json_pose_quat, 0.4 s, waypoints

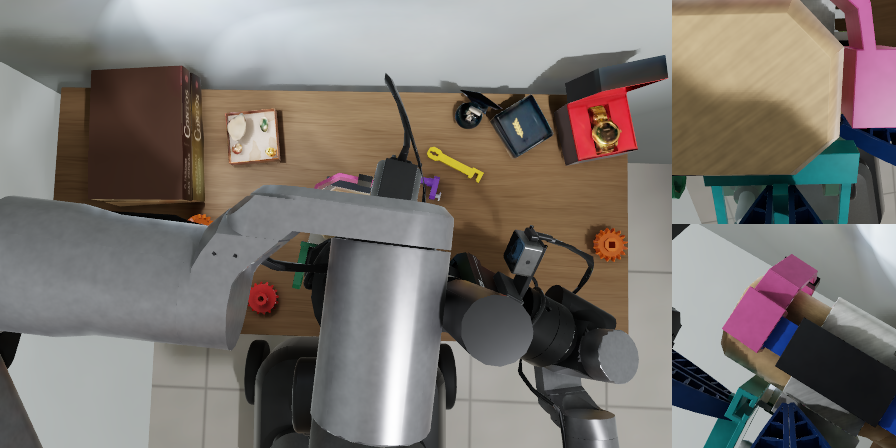R 282 -58 285, 44 86 26, 55 -2 -84, 0. L 267 -11 326, 5 1 -100, -21 -98 -2, 7. Camera 292 5 858, 6 4 -100, 1 -100 -4
{"right": {"position": [0.282, -0.058, 0.285], "rotation": [0.699, -0.608, -0.017, -0.377], "gripper": 0.000}, "left": {"position": [0.267, -0.011, 0.326], "rotation": [0.006, -0.994, 0.104, -0.024], "gripper": 0.007}}

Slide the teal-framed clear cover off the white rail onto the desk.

{"right": {"position": [0.281, -0.058, 0.284], "rotation": [0.697, -0.610, -0.017, -0.377]}, "left": {"position": [0.263, -0.031, 0.326], "rotation": [0.004, -0.994, 0.104, -0.023], "gripper": 0.000}}
